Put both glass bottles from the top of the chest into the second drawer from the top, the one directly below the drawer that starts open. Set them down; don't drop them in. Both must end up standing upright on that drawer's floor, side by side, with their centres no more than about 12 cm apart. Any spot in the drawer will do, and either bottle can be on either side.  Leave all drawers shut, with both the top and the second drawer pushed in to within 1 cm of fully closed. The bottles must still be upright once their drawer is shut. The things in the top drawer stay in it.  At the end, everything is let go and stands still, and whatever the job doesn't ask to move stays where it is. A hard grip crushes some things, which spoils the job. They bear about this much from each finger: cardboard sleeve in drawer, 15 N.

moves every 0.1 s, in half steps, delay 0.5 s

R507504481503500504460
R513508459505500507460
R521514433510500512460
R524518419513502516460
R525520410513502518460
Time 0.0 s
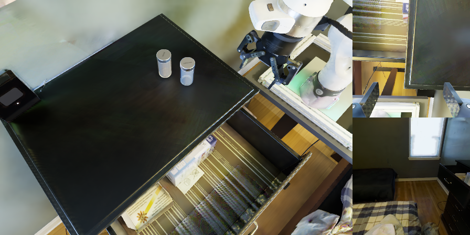C563 R554631341489599495427495568089e668564401

R518516430511502514460
R516516432511502514460
R514514430511504516462
R516516420513504518471
R514514430511504514481
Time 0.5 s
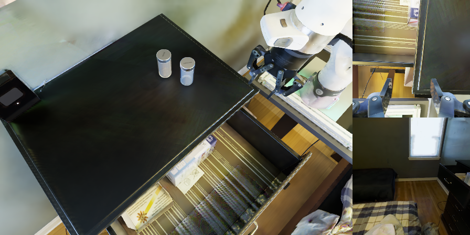C563 R557632332484599499427489567053e668564399

R515514426511502514491
R513512423511502516500
R513510412511502518500
R509506423511502514500
R510506419511502514500
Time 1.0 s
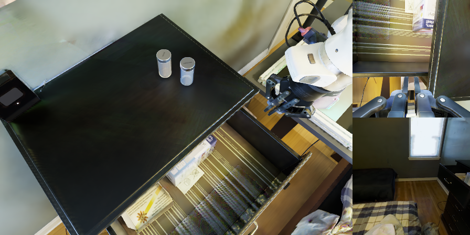C563 R562636318476597506428478566005e667563395

R507506415511504514500
R512508406513504516500
R510506421510504512500
R512506421512504512500
R512506419513506514500
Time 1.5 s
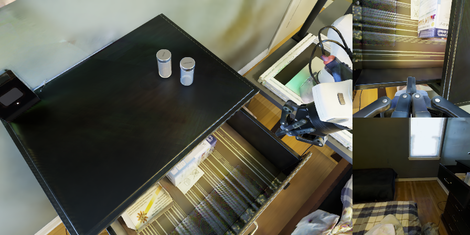C563 R568640304467593513431467564000e664563389

R515506412515506516500
R513504423512504512500
R512512421513504514500
R510516419513506516500
R513520410515506518500
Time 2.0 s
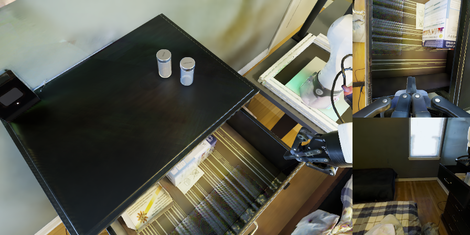C563 R571643291459590517434458562000e659563381

R513518423513506514500
R511528423513506514500
R507536424515506516500
R508544421516506520500
R506538432513504516500
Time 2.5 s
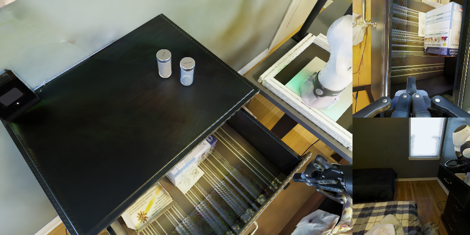C563 R575646278451584524438447558000e651565371

R505550436513504518500
R500558443516506520500
R498566445516506522500
R500554453513506518500
R495562462513506518500
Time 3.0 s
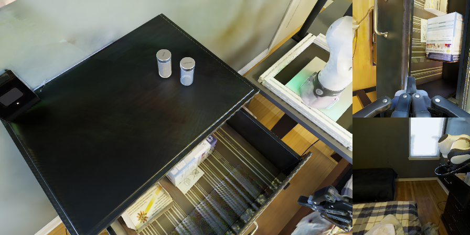C563 R578653266444577531444437554000e643570358

R491566471514506520500
R487574474514504522500
R488560478511504518500
R477556494511504518500
R463552511509504519500
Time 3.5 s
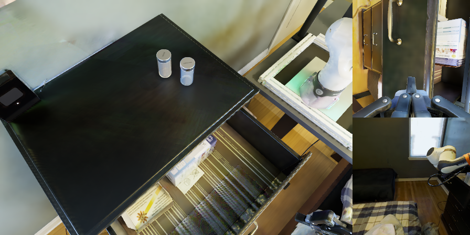C563 R580667257436567538451427547000e637579343

R460540517509504517500
R453524531506504513500
R448510542502502512500
R451496543499502508500
R455492543499500506500
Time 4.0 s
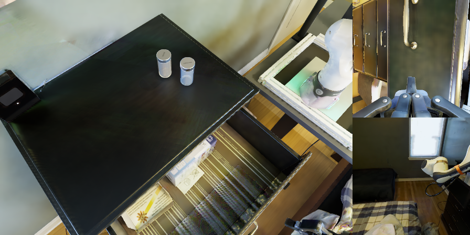C563 R579681256432559543457420542000e634587334

R459486544
R463482543497498505500
R455480555497496505500
R445480567497496505500
R428478586499498506500
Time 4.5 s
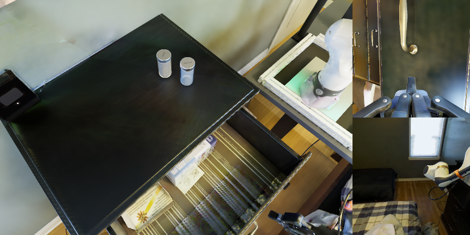C563 R570688262430554547462416539000e632590333

R414478600501500506500
R409478607501500506500
R428478586501498506500
R431478583501498506500
R435478581503496506500
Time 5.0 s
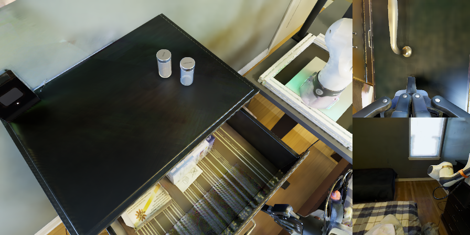C563 R565688267430555546461417540000e630587336

R431478583503496506500
R445478569
R440478576
R435478581
R428478588
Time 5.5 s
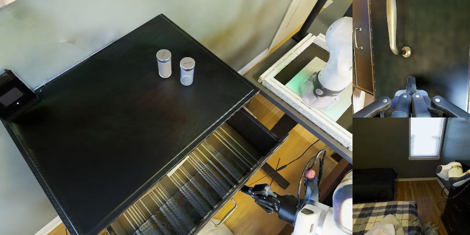C563 R553688280430555546462417541000e629582343

R440478576
R437478578
R439478578
R440478576
R445478569
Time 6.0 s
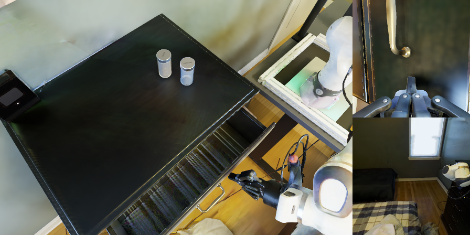C563 R544688290429554546463417541000e628579348

R452478563
R459478554
R466478547
R471478542
R480478534
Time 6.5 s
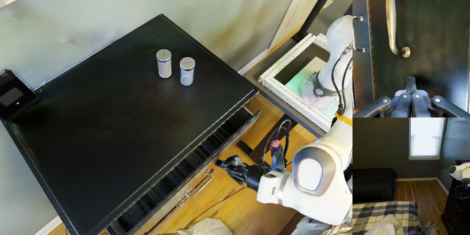C563 R534688301429554546463417542000e626577352

R479478532
R480478534
R478478536
R474478539
R476478539
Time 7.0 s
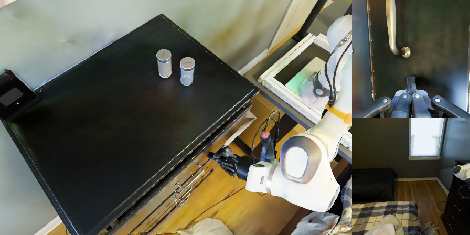C563 R528688307429554546463417542000e625577355

R478478534
R483478529
R486478527
R488478524
R488478524
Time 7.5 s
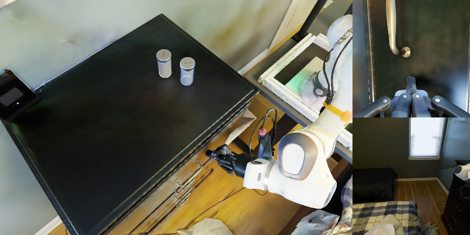C563 R527688308429554545463417542000e625576355

R490478522
R491482518
R491486518
R491490516
R491492516
